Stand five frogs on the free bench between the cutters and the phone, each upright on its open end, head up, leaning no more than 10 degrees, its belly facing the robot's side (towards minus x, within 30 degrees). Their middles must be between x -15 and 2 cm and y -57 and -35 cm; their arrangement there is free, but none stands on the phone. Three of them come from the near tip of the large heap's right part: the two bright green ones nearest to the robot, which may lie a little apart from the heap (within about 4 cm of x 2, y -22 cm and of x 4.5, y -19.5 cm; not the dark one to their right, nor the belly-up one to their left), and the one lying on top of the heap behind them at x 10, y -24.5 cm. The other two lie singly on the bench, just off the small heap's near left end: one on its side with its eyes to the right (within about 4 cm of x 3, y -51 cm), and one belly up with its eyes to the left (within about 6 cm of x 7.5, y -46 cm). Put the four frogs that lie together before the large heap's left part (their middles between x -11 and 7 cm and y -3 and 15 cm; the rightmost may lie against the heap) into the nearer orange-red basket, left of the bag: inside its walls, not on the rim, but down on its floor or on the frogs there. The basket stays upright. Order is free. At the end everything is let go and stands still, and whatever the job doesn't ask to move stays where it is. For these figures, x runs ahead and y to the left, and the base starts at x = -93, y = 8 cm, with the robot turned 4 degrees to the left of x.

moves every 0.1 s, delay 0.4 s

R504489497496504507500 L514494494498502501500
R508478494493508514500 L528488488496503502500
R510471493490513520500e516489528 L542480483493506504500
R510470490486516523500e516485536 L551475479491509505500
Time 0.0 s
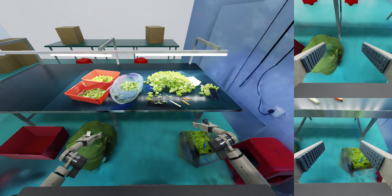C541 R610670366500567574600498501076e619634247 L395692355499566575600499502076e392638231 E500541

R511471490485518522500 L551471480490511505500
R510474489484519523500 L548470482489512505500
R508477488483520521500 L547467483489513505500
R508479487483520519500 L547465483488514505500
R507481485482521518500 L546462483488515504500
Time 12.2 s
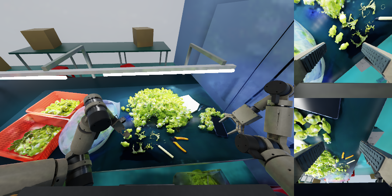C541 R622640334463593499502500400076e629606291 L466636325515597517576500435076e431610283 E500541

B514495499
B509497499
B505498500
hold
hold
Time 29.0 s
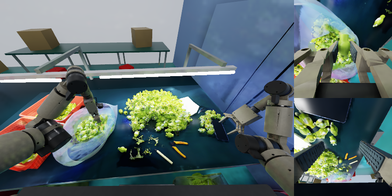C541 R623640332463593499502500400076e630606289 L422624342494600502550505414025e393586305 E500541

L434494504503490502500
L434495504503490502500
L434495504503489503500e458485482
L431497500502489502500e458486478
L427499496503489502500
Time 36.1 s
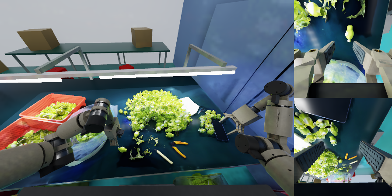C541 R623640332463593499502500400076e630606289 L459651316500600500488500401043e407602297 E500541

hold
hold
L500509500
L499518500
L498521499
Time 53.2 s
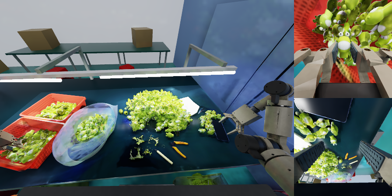C541 R623640332463593499502500400076e630606289 L304653311477596512584513552026e334604245 E500541

L500500501500500500513
hold
hold
hold
hold
hold
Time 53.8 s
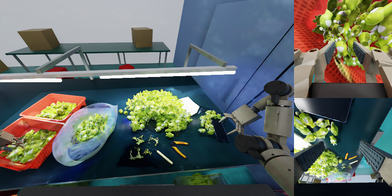C541 R623640332463593499502500400076e630606289 L304653311477596512584514553042e334604245 E500541

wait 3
R503504503502501502466 L500489500
R505508505504503504466 L501478500
R508516507507507509473 L500468501
R510521510511511513491e524525465 L500462501
R509521507510511512500e522525462 L500465502
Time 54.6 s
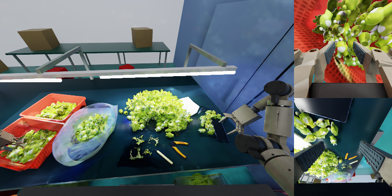C541 R623640333462593500501501400073e630606288 L304652311477597512584514553042e333604245 E500541

R508521502508509509500 L500470502
R504519501505504506500 L500479502
R502518499501501503500 L499486502
R500509500 L499493500
R499502500 L500498500
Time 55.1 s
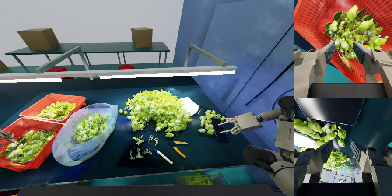C541 R627649337448582521485516402042e638615277 L304636311477597512584514553042e330596250 E500541

hold
hold
hold
R496505502
R492510504
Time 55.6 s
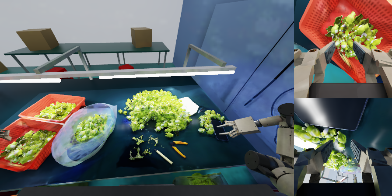C541 R628654338445580525482517403042e637619272 L304631311477596512584514553042e329593251 E500541

R491512504
R491512504
R492510504
R493509503
R495506502
R496504501
R498502501
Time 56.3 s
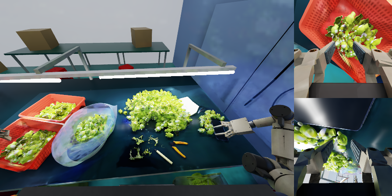C541 R624659340445580525481518403042e635621271 L304631311477596512584514553042e329593251 E500541

hold
hold
hold
R499501500
R499501500
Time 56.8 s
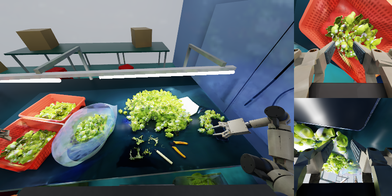C541 R622662341445580525482517403042e634622271 L304631311477596512584514553042e329593251 E500541

R498502501
R498502501
R499502500
R499502500
R498502501
R498502501
R498502500
R498502500
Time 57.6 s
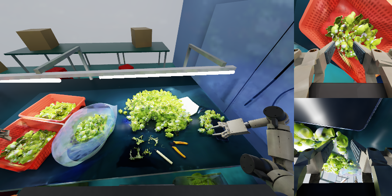C541 R621663341445580525482517403042e633622271 L304631311477596512584514553042e329593251 E500541

R499502501
R499502501
R498502501
R498502501
R498502500
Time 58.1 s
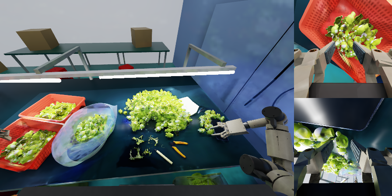C541 R621664341445580525482517403042e633622271 L304631311477596512584514553042e329593251 E500541

R498502500e504500497
R499502500e504500497
R500503500
R498502501
R498501500
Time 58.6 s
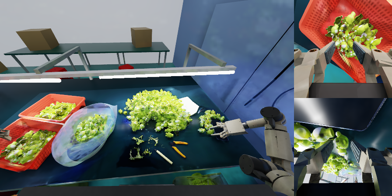C541 R620665342445579525482518403042e633622271 L304631311477596512584514553042e329593251 E500541

hold
hold
hold
hold
R500501500500499500478
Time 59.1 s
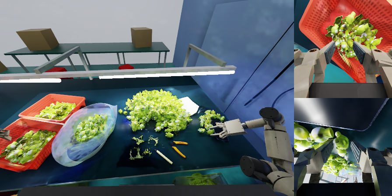C541 R620665342445580525482518403042e633623270 L304631311477596512584514553042e329593251 E500541

R500500501500499500478
R500500501500500500484
R500500500500500500495
R500500500500500500495
R500500500500500500495
R500500500500500500505
hold
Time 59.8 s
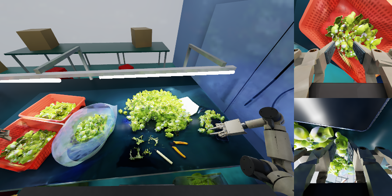C541 R620665342445580525482518403025e633622270 L304631311477596512584514553042e329593251 E500541

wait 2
R500484496
R501468492499501500500
R503474491489512504500
R503484489479522508500
R502490489478523509500
R502493490478523508500
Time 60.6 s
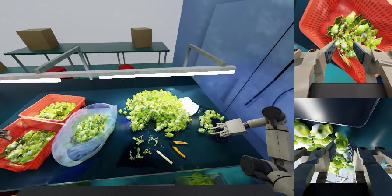C541 R620659340445580524482516403025e633622271 L304631311477596512584514553042e329593251 E500541

R502495489477523507500
R502497489476523507500e507495501
R501498490476523506500e510495499
R503499489476523505500
R502499490476523505500
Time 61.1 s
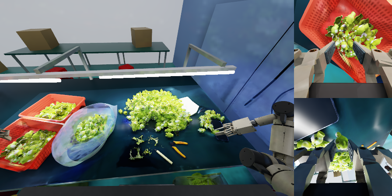C541 R621654334442580516446476419025e634619275 L304631311477596512584514553042e329593251 E500541

R502499490475524504500
R502499491475523503500e508495500
R501499492477521503500e511495498
R503500490476521502500
R502499491476521501500
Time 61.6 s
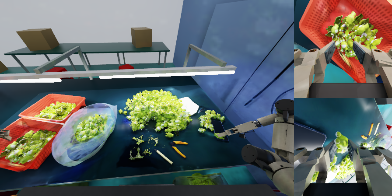C541 R622653327438578506424442471025e636616277 L304631311477596512584514553042e329593251 E500541

R502499491475521500500
R501499490474523500500e510495498
R501498490474523500500e512495495
R504500488473522498500
R503499490474521498500
